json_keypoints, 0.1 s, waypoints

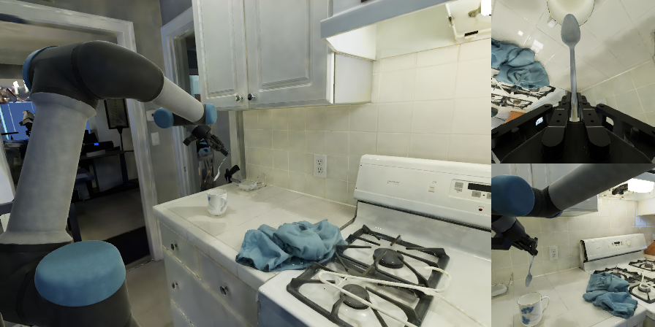R 622 281 277, 40 -58 -71, 82 57 0, 7. Camera -85 -446 443, 74 64 -21, 65 -76 -6
{"arm": {"points": [573.1, 350.4, 362.2, 610.5, 273.0, 277.4, 632.9, 288.6, 277.4]}}

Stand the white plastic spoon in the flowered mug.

{"arm": {"points": [574.7, 353.5, 311.7, 614.9, 278.3, 226.6, 631.3, 289.8, 226.6]}}
